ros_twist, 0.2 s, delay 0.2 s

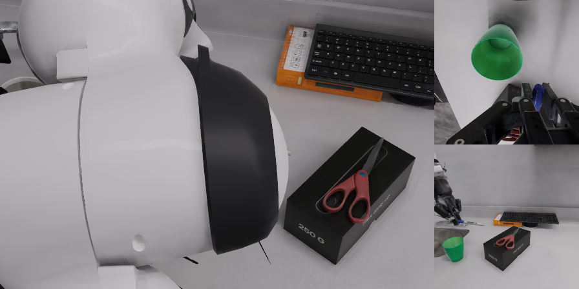R 459 45 149, -5 -35 -93, 100 -7 -3, 14. Camera -196 -78 885, 65 11 -75, 17 -99 0

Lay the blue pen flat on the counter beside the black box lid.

twist: {linear: {x: 0.103, y: -0.024, z: -0.081}, angular: {x: -0.09, y: -0.02, z: 0.08}}
gripper: {position: 0.000}
